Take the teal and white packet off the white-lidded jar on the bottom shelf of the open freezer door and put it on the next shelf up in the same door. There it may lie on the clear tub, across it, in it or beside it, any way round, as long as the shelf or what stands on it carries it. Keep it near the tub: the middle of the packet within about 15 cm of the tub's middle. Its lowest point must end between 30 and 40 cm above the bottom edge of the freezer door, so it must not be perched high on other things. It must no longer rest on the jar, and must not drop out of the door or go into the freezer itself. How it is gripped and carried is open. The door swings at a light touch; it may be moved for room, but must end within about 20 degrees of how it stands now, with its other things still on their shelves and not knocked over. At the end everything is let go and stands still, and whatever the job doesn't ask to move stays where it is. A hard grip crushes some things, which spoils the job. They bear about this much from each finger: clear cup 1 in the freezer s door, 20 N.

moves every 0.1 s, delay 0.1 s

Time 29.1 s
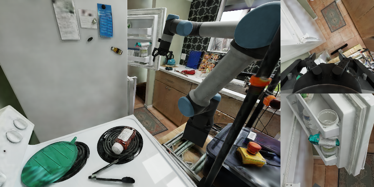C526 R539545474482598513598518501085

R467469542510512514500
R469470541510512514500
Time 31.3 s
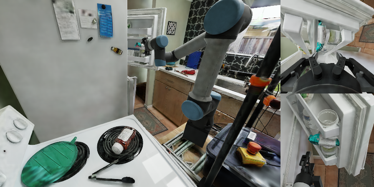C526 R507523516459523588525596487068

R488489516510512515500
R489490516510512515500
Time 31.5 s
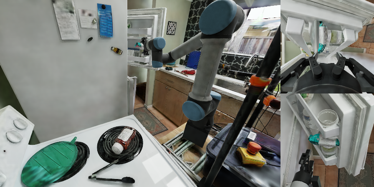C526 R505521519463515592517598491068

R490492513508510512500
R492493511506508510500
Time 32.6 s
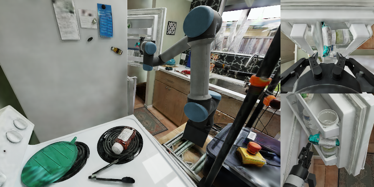C526 R501518526474500597500600500068

R497501517500498500500
R497501517
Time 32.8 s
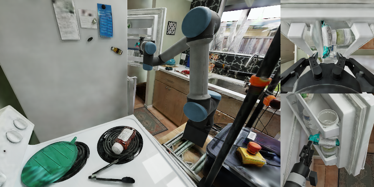C526 R500518528473500596500600500068

R497501517
R496501516
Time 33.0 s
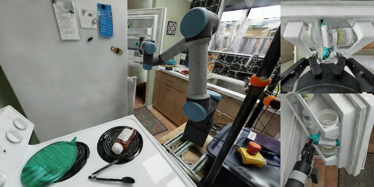C526 R500518531472500596500600500068

R496501516
R496501516
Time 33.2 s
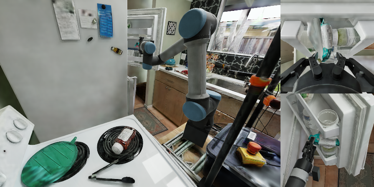C526 R499518534472500596500600500068

R496501516
R496501516
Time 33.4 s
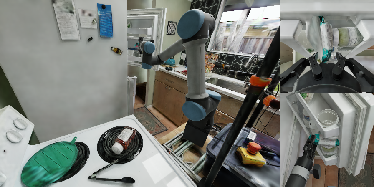C526 R498518537472500596500600500068

R497501511
R498501507
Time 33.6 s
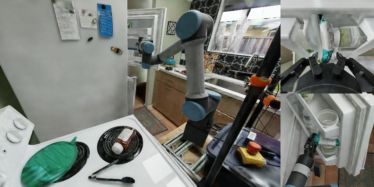C526 R497518539472500596500600500068

R499502503
R499501503
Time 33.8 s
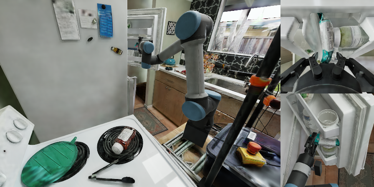C526 R497518540472500596500600500068

R500501502500500500492
R500501502500500500492
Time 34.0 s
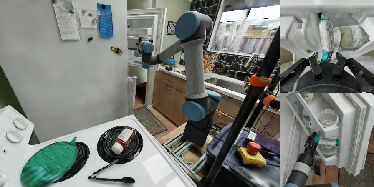C526 R497518540472500596500600500068

R500502502500500500487
R500502502500500500494
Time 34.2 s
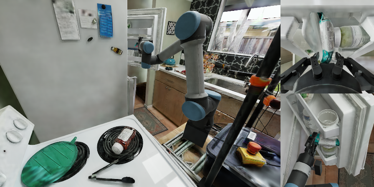C526 R497518541472500596500600500060

R500501501500500500460
R500500500500500500460
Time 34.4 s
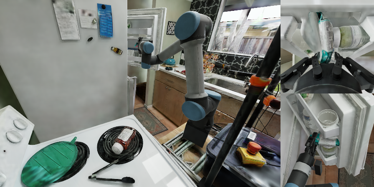C526 R497518541472500596500600500054

R500500500500500500460
R500500500500500500462
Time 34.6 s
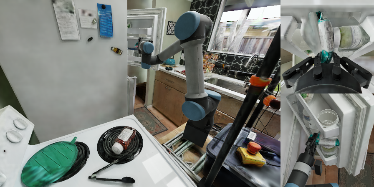C526 R497518541472500596500600500036

R500500500500500500466
R500500500500500500466
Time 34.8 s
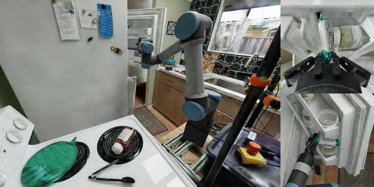C526 R497518541472500596500600500034

R500500500500500500466
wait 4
R498496499
R497493498
R493493494
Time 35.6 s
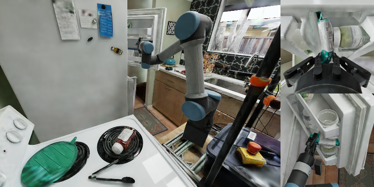C526 R497518541472500596500600500034

R492494489
R490496486
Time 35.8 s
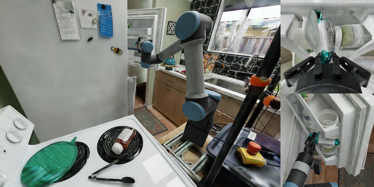C526 R495517540472500596500600500034

R491497485500499500490
R492497485
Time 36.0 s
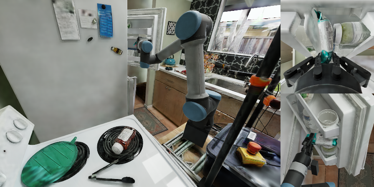C526 R494517537472500596500600500034

R493497485500498500490
R494497485500498500490
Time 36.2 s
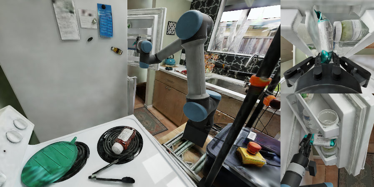C526 R492517535471500596500600500034

R494498484500497500490
R494498483
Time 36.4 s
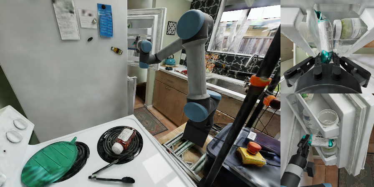C526 R491516533470500595500600500034

R495499483500497500490
R496499482500497500490
